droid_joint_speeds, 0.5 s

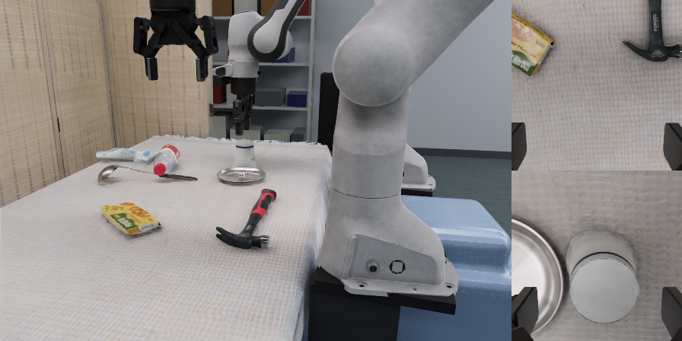R joints 31 -8 -36 -157 -10 151 -46, 396 -266 120, 1 0 -100, 9 -100 0, 76. L joints 0 -41 0 -153 0 112 45, 329 253 314, 0 0 -100, -100 -1 0, 85. Camera -33 922 372, 30 -91 -29, -95 -31 0

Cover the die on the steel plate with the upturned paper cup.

[0.00, 0.00, 0.00, 0.00, 0.00, 0.00, -0.01, 0.10, 0.00, 0.00, 0.00, 0.00, 0.00, 0.00, 0.00, 0.00]
